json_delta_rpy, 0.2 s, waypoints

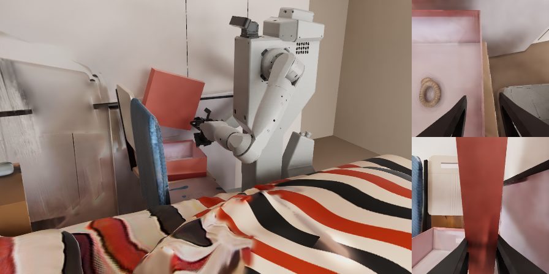R 279 -388 231, 94 9 33, 8 -100 2, 31. L 277 -212 144, -1 -66 -75, -100 4 -1, 42. Camera 962 1765 958, -32 -88 -34, -94 34 0

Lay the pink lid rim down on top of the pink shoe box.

{"right": {"position": {"x": 3.8, "y": 25.2, "z": 0.0}, "rotation": {"roll": 7.9, "pitch": 0.1, "yaw": 2.2}, "grip": 0.00}, "left": {"position": {"x": 17.9, "y": 78.6, "z": 30.0}, "rotation": {"roll": -1.2, "pitch": 0.4, "yaw": 1.5}, "grip": 0.48}}
